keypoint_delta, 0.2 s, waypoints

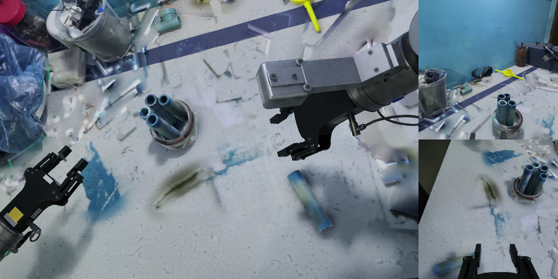R -78 553 167, -74 67 -12, -16 0 99, 44. L -440 546 155, 56 27 78, 81 0 -58, 39. Camera 685, -32 91 28, 94 33 0

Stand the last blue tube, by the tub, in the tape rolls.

R486498512554524465518524463 L419464511528524444540524472
